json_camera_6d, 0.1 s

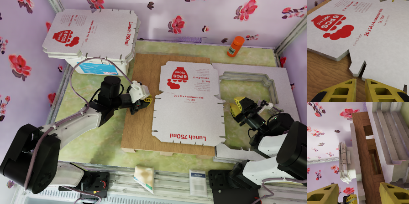R 346 0 752, -55 -71 44, 2 52 86, 43. L -13 -16 740, 87 -11 48, 30 88 -36, 8. Camera 803, -2 -41 -91
{"right": {"position": [0.346, 0.000, 0.752], "rotation": [0.836, -0.479, 0.268, 0.021, 0.516, 0.857], "gripper": 0.043}, "left": {"position": [-0.013, -0.016, 0.740], "rotation": [0.385, -0.459, -0.801, 0.304, 0.882, -0.359], "gripper": 0.008}}

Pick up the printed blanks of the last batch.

{"right": {"position": [0.316, 0.007, 0.751], "rotation": [0.773, -0.564, 0.290, 0.042, 0.502, 0.864], "gripper": 0.042}, "left": {"position": [-0.041, -0.041, 0.695], "rotation": [0.254, -0.522, -0.814, 0.355, 0.833, -0.424], "gripper": 0.009}}
